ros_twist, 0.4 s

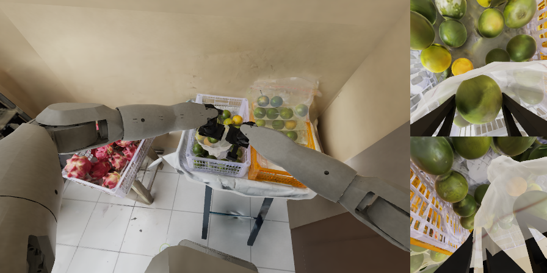R 619 79 153, 38 20 -90, 1 97 22, 8. L 615 179 140, 20 -9 -97, -11 -99 7, 61. Base. Head 17 57. Camera 137 77 888, 52 16 -84, 29 -96 0

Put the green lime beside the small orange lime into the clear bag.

right_twist: {linear: {x: 0.000, y: 0.000, z: 0.000}, angular: {x: 0.00, y: 0.00, z: 0.00}}
right_gripper: {position: 0.000}
left_twist: {linear: {x: -0.027, y: -0.020, z: -0.080}, angular: {x: 0.01, y: 0.07, z: -0.03}}
left_gripper: {position: 0.020}
cmd_vel: {linear: {x: 0.000, y: 0.000}, angular: {z: -0.002}}
head: {pan: 0.00, tilt: 0.00}
